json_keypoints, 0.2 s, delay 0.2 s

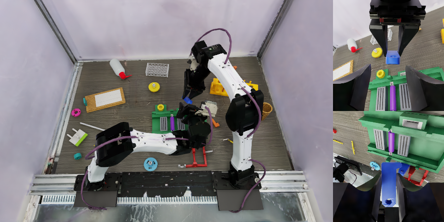R 339 -101 191, 0 42 -91, 0 -91 -42, 24. L 275 -102 213, 100 4 -1, 3 -91 -42, 60. Camera -171 -29 950, 50 2 -87, -1 -100 -3
{"right": {"points": [339.1, -151.1, 299.9, 339.2, -80.8, 200.2, 339.0, -120.6, 181.8]}, "left": {"points": [155.2, -106.6, 214.5, 276.2, -138.0, 195.9, 273.9, -65.8, 229.5]}}

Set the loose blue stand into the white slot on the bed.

{"right": {"points": [339.1, -151.1, 299.9, 339.1, -87.1, 197.3, 339.0, -114.4, 184.7]}, "left": {"points": [169.5, -107.2, 212.5, 289.7, -141.4, 192.6, 289.2, -68.5, 226.7]}}
